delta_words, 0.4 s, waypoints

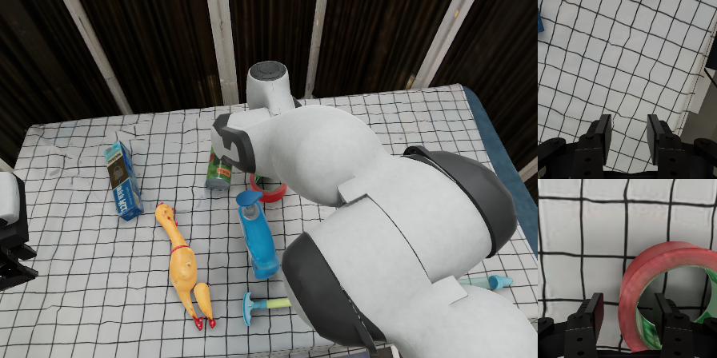R -1 795 507, 0 100 0, 9 0 -100, 38. L -381 539 160, 0 100 0, 39 0 -92, 28. Camera 851, 0 87 50, 100 0 0

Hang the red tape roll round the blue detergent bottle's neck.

R left 1 up 1 away 1 tipaway 0 close 4 L close 1
